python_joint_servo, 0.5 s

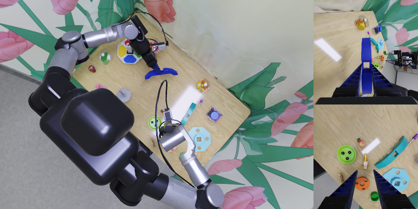R joints -33 -74 57 -140 -48 71 -69, 224 -201 89, 15 18 -97, 82 -57 3, 51. L joints -47 45 -38 -75 107 66 103, 408 48 151, 0 -80 -60, -46 -54 71, 28. Camera 157 -153 1235, 9 8 -99, 68 -73 0
right.servo_j([-0.583, -1.292, 0.999, -2.450, -0.837, 1.238, -1.212])
right.gripper.move(0.051)
left.servo_j([-0.816, 0.786, -0.657, -1.304, 1.862, 1.152, 1.792])
left.gripper.move(0.028)

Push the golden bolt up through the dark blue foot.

right.servo_j([-0.588, -1.256, 1.019, -2.399, -0.855, 1.293, -1.200])
right.gripper.move(0.052)
left.gripper.move(0.000)
